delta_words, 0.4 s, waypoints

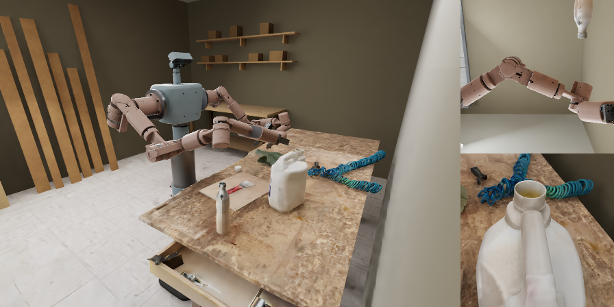R 218 304 1002, 78 37 51, 57 -10 -81, 82. L 187 432 1331, -62 17 -77, 78 -1 -63, 82. Camera 662, 0 34 94, 100 0 0

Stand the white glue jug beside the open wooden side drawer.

R right 40 down 69 away 22 tipnear 2 ccw 2 tipright 1 close 25 L right 0 open 1
